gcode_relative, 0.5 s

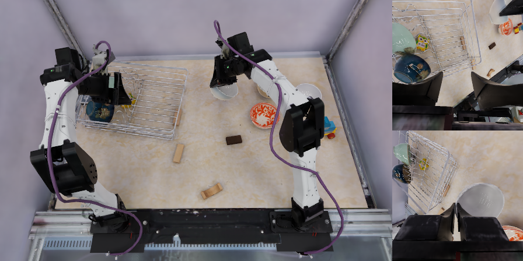R 476 -24 166, 41 56 -72, 34 -82 -45, 5. L 363 295 233, 46 -52 -72, -41 -84 35, 73. Camera -162 16 957, 48 3 -88, 0 -100 -3

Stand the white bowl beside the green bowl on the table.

T1 G91 G1 X12.8 Y-21.7 Z-25.2 A-12.9 B-4.1 C2.6 S0.0
T2 G91 G1 X15.1 Y66.8 Z-14.7 A10.5 B-2.6 C-13.9 S74.0
